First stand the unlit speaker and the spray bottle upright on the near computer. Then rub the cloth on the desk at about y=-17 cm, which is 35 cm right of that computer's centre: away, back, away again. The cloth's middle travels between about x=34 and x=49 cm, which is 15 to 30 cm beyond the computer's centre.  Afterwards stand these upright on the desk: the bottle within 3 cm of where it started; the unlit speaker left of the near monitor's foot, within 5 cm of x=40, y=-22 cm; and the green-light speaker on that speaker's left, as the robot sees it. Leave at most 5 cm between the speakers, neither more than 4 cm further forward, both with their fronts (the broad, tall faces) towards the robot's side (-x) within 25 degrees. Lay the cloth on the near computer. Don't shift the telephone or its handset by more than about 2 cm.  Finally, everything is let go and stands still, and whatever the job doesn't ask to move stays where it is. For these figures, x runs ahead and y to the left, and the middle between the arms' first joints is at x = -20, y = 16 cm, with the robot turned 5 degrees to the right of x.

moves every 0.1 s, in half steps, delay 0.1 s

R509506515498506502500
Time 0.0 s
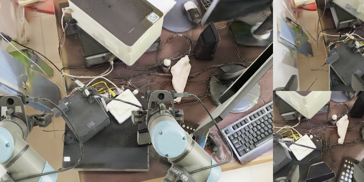C571 R512758323497587549600502503088 L414758320496587549600502504087

R516512529496512503500
R529524555493520505500
R536530570491526508500
R551540594492534510500
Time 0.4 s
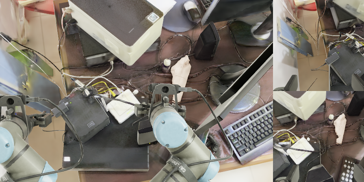C571 R515761329499589546600504494088 L414758320496587549600502504087

R558546607490540510500
R567552619490546510500
R570552625488548511500
R570554627489550508500
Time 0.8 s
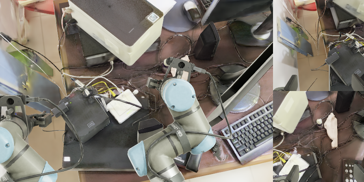C571 R526769348504591540594510469088 L414758320496587549600502504087

R570554627489550508500
R568554625493550507500
R570556627493550507500
R568556625493550505500
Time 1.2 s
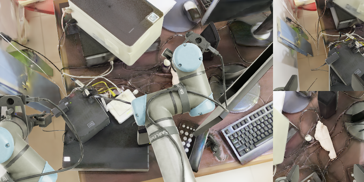C571 R538779371511594532579512440088 L414758320496587549600502504087

R570558627493550504500
R569558623495550503500
R571562622496548501500
R570562619498548500500
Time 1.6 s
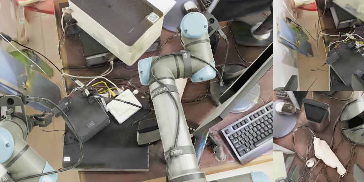C571 R551789394517595524556511418088 L414758320496587549600502504087

R568564615498546498500
R558566595498538500500
R548568576498528500500
R533564542498514500500
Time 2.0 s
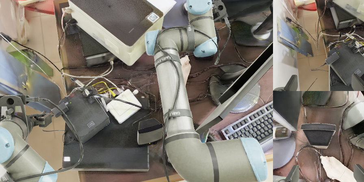C571 R562801413523596518533510406088 L414758320496587549600502504087

R522556526500506500500
R510534508
R505516503
hold
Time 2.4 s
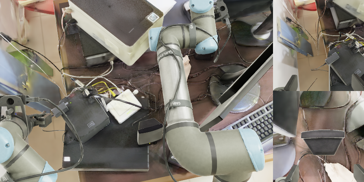C571 R566809418524596517528510405088 L414758320496587549600502504087

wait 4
R506522501
R511540502
R516564507500498500500
R518572509
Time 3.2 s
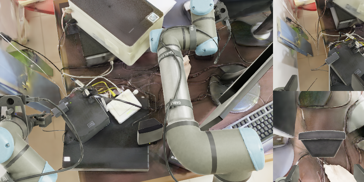C571 R567813418524596517529509405088 L414758320496587549600502504087

R520580510
R521578512
R516568511
R514556509
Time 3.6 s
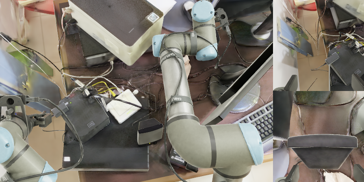C571 R570827420523596517529509405088 L414758320496587549600502504087

R509538506
R507528507
R503514504
R500508502
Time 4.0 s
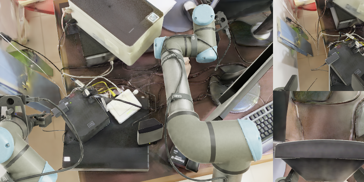C571 R572834421523596517529509405088 L414758320496587549600502504087

hold
hold
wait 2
R500500500500500500460
R500500500500500500460
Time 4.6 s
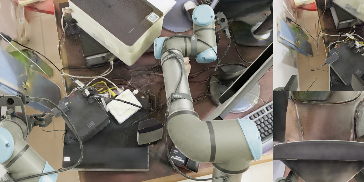C571 R572834421523596517529509405087 L414758320496587549600502504087

R500500500500500500460
R500500500500500498460
R500500500500500498460
R500500500500500500460
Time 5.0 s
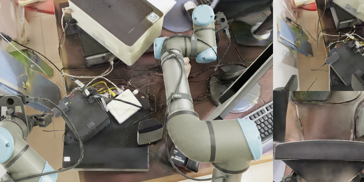C571 R572834421524596517529509405076 L414758320496587549600502504087

hold
hold
hold
hold
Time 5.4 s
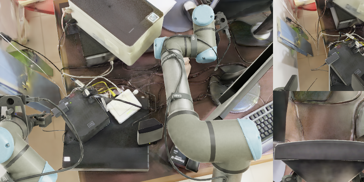C571 R572834421524596517529509405076 L414758320496587549600502504087

R500482500
R500466500
R500434500
R498412502504502499490
R490386500514508499490
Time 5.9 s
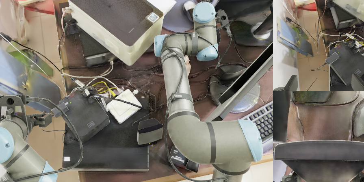C571 R572829421523596516529509405076 L414758320496587549600502504087

R481374498523516502490
R460366473525514503490
R446372454521508504490
R426384427513498504490
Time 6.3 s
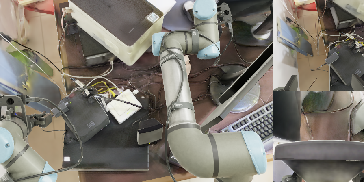C571 R567808418524594525522520404076 L414758320496587549600502504087

R421394420507494505490
R411408410501492506490
R408414408501490506490
R402422405499490506490
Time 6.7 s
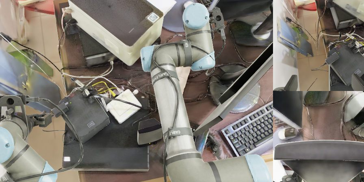C571 R553790404520594529524524406076 L414758320496587549600502504087

R400428406499490506490
R394436407497492507490
R392440407499492506490
R390446406497494507490
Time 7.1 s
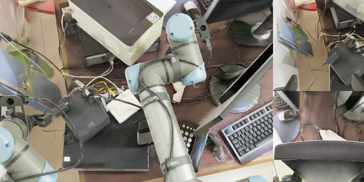C571 R534778387514595529529524407076 L414758320496587549600502504087

R390450406497494507490
R389458402497494505490
R389464402497494505490
R390472397497498505490
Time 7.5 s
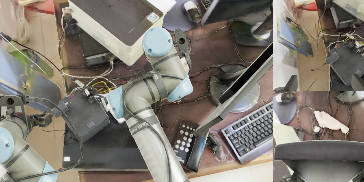C571 R514770369510596527532523408076 L414758320496587549600502504087

R390478397497500505490
R393488391497500505490
R397494390495500503490
R404506385492504502490
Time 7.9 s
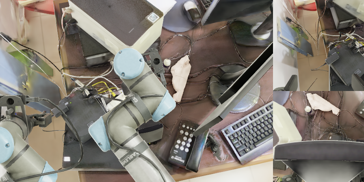C571 R494767350507597524532521407076 L414758320496587549600502504087

R409514381492506500490
R422530375491510498490
R432540373491510496490
R453560377490518492490
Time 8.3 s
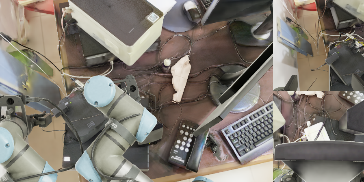C571 R478771328508598518528515405076 L414758320496587549600502504087

R468570382492524489490
R501588410495536485490
R519598431496542482490
R536604466500540482490
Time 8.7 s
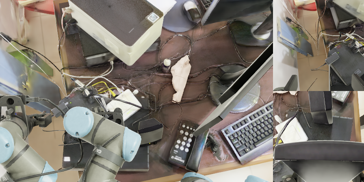C571 R473786309518598511512509401076 L414758320496587549600502504087

R535604483501534485490
R522592498502518491490
R510578500501508496490
R500552500
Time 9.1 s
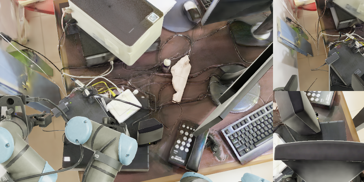C571 R479804305528596506494509401076 L414758320496587549600502504087

R500538502
R498516502
R500506502
hold
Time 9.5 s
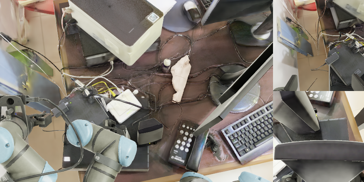C571 R479810305529596506494509401076 L414758320496587549600502504087

hold
R500498502502500502514
R498496500502500502512
R498496500502500502512
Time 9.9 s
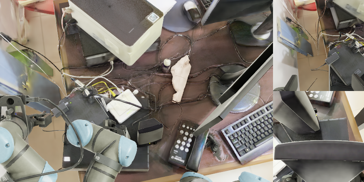C571 R479810305529596507494509401077 L414758320496587549600502504087

R498494500500500500509
R494476499
R487456498
R479428496
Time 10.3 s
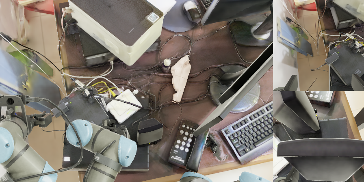C571 R478808305528596507494509401088 L414758320496587549600502504087

R475412495
R478404502500498500500
R486410511500496500500
R514426538498486500500
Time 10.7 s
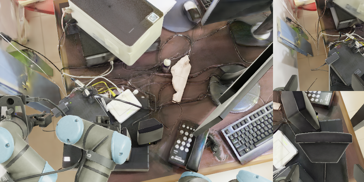C571 R474791305528596507495509401088 L414758320496587549600502504087

R534436560498480500500
R565458591498470498500
R578470607498466498500
R593500618497460496479
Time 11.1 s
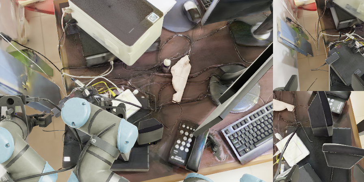C571 R481782316528596509508507401088 L414758320496587549600502504087

R593516620499460496479
R592544616501462496479
R590556613501464496494
R585572608501464496500
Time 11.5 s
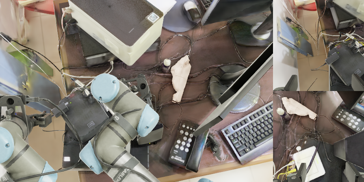C571 R498787338527595515532506405067 L414758320496587549600502504087

R580578606501464496500
R574590604503466493500
R569594602503468493500
R559598602502470491500
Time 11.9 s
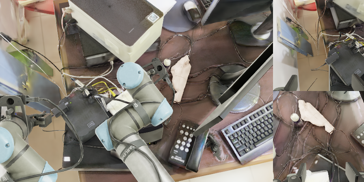C571 R512802357525594522552506415067 L414758320496587549600502504087

R551600604502470491500
R534600608502472489500
R521596608502474489500
R509582598500480492500
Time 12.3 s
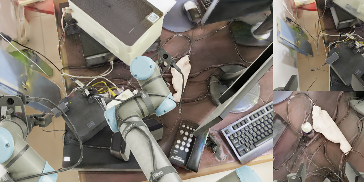C571 R520820376526593528567503426067 L414758320496587549600502504087

R507572586500484492500
R510556559499492496500
R514546542
R512524520
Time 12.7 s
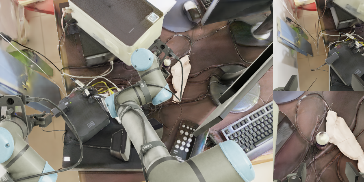C571 R522833390527592530574500433067 L414758320496587549600502504087

R506510509
R500498502
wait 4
R508510509
R515524515
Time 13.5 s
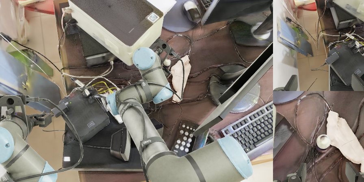C571 R523835392527592530574500432067 L414758320496587549600502504087

R525542526
R528550527
R529554531
R526554529
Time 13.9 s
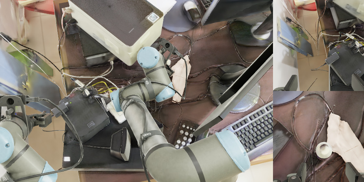C571 R527842396527592530574500432067 L414758320496587549600502504087

R524546528
R521540522
R513528516
R510522510
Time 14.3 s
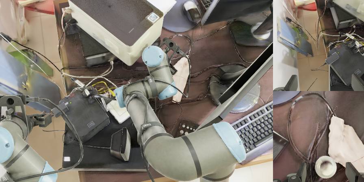C571 R532850401527592530574500432067 L414758320496587549600502504087

R505510505
R503506504
hold
hold
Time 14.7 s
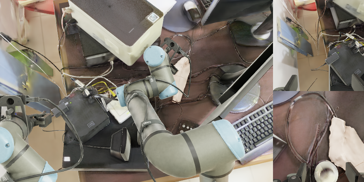C571 R533852402527592530574500432067 L414758320496587549600502504087

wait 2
R500500500500500500460
R500500500500500500460
R500500500500500500460
R500500500500500500460
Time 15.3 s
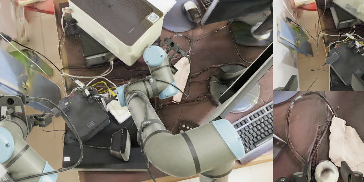C571 R533852402527592530574500432045 L414758320496587549600502504087

R500500500500500500463
R500500500500500500466
R500500500500500500466
R500500500500500500466
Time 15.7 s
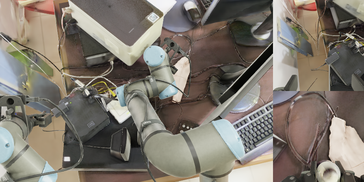C571 R533852402527592530574500432034 L414758320496587549600502504087

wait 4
R500484500
R500466500
R497436496
R497418495502504500490
R484400473500520498490
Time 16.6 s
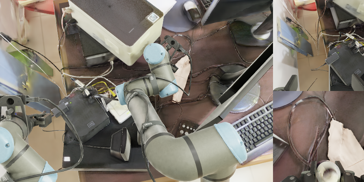C571 R533846402527592529574500432034 L414758320496587549600502504087

R474392452500534498490
R461386426500550498490
R457386415500558498490
R451392408497566496490
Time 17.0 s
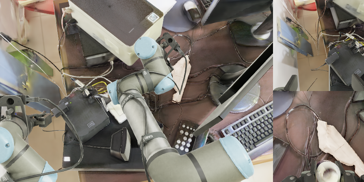C571 R528827392534591521556498417034 L414758320496587549600502504087

R449396408497566496490
R449406408499566496490
R447410407499564496490
R447418409499564496490
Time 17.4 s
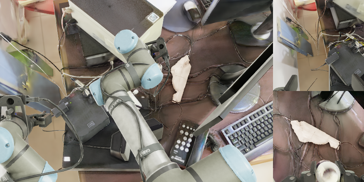C571 R519809375542591504518496402034 L414758320496587549600502504087

R445422409499566494490
R443432409499566494490
R441438410499566494490
R438454414501564494490
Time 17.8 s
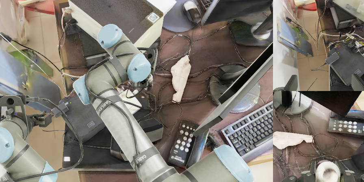C571 R509796359543589485476495403034 L414758320496587549600502504087

R437464417501564494490
R431490420503564495490
R428506423503566495490
R421540422505562497490
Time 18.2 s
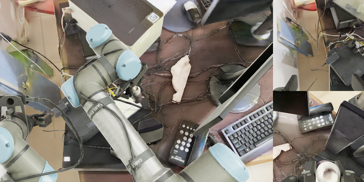C571 R497791344536588469439497421034 L414758320496587549600502504087

R421562420508560498490
R427592419511550502490
R434600423511542504490
R451604438507528505490
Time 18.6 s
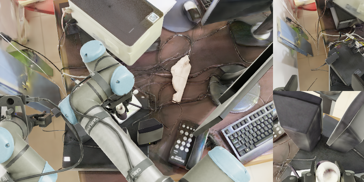C571 R483804329524589462415501448034 L414758320496587549600502504087

R462600452505520505490
R481588475503510504490
R491576487
R500552498
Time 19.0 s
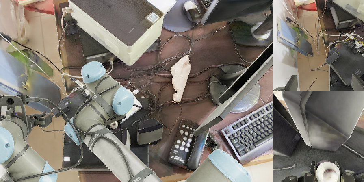C571 R476821322517591463409500458034 L414758320496587549600502504087

R500538498
R500518498
R500508498
hold
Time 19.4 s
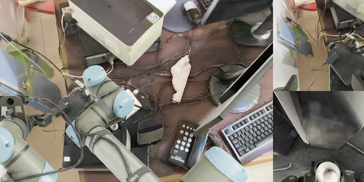C571 R476828322517591463409500458034 L414758320496587549600502504087

hold
hold
R500500498500500500521
R500498500500500500521
R500496500500500500521
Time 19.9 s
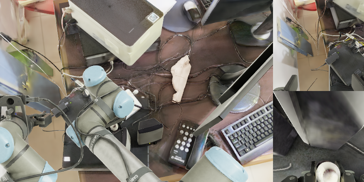C571 R476828322517591463409500458036 L414758320496587549600502504087

R500496500500500500516
R500496500
R498496502
R497474507
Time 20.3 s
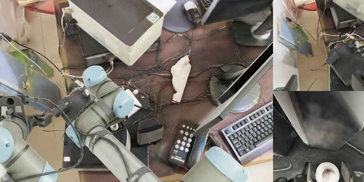C571 R476827322517591463409500458055 L414758320496587549600502504087

R496454509
R495422515
R491404518
R497402525500496502500
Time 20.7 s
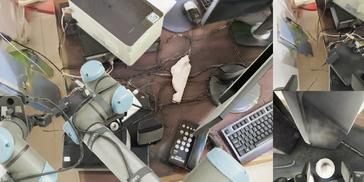C571 R475818323517591463409500458055 L414758320496587549600502504087

R501412526501492504500
R518442531502482508500
R529464535500474512500
R549490543500460518500
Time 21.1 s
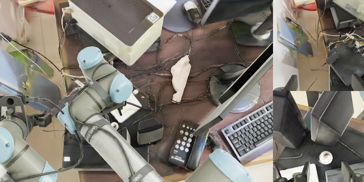C571 R476804328517592464413497452055 L414758320496587549600502504087

R557496552500450522500
R569506560501440526500
R574512563501436526500
R576518564501434526500
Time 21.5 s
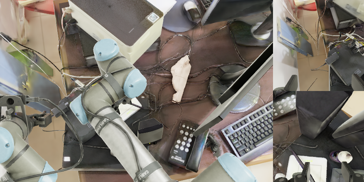C571 R487803338514594469434486426055 L414758320496587549600502504087

R574520563503434524500
R576522562502432522533
R576524562504432522533
R576526564504432520533
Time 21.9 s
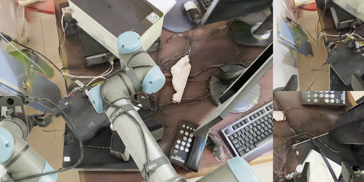C571 R501806349511597476473480406061 L414758320496587549600502504087

R574528563504432520521
R574528563504432518509
R574526563505430517500
R576528562507430515500
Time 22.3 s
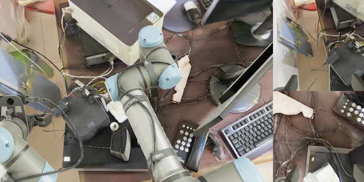C571 R514811361507598483518482403088 L414758320496587549600502504087

R576528562507430513500
R576532562507432513500
R574532565506432511500
R574534563508430511500
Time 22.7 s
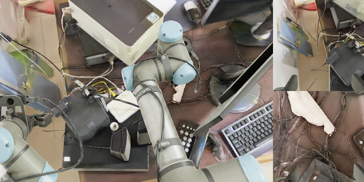C571 R528816372505599490559489420088 L414758320496587549600502504087

R574534563508430509500
R571538557508434509500
R564538555507440507500
R552542545507450505500
